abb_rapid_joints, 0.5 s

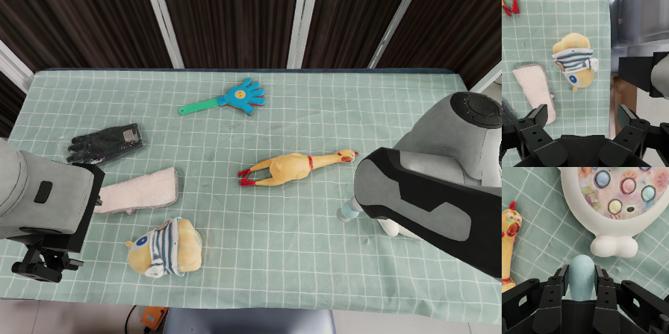R joints 0 6 -4 -141 1 147 7, 481 -287 123, -1 0 -100, -84 -55 0, 30. L joints -1 -40 0 -153 0 112 46, 329 245 318, -2 0 -100, -100 4 2, 85. Camera 250 -10 761, 41 2 -91, 5 -100 0
T_ROB_R: MoveAbsJ [0.0,6.3,-4.5,-140.6,1.2,146.5,6.6], vmax, fine, tool0;
T_ROB_R: g_MoveTo 29.6;
T_ROB_L: MoveAbsJ [-0.9,-40.0,-0.1,-152.5,0.1,111.5,46.1], vmax, fine, tool0;
T_ROB_L: g_MoveTo 84.9;

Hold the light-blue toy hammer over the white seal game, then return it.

T_ROB_R: MoveAbsJ [3.5,10.0,-1.9,-143.8,0.5,153.6,13.1], vmax, fine, tool0;
T_ROB_R: g_MoveTo 0.0;
